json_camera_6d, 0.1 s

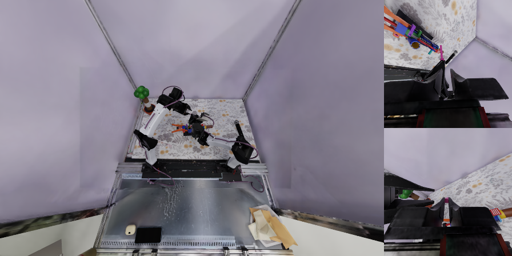R 7 -102 871, 0 -89 47, 82 27 51, 12. L -23 -123 840, 39 6 92, 43 -90 -12, 22. Camera 972, 0 -50 -87
{"right": {"position": [0.007, -0.102, 0.871], "rotation": [0.575, -0.382, -0.723, 0.818, 0.265, 0.510], "gripper": 0.012}, "left": {"position": [-0.023, -0.123, 0.840], "rotation": [-0.814, -0.440, 0.379, 0.428, -0.896, -0.120], "gripper": 0.022}}

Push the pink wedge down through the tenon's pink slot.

{"right": {"position": [0.009, -0.105, 0.865], "rotation": [0.594, -0.361, -0.719, 0.804, 0.274, 0.527], "gripper": 0.000}, "left": {"position": [-0.027, -0.127, 0.847], "rotation": [-0.836, -0.422, 0.351, 0.411, -0.905, -0.108], "gripper": 0.022}}
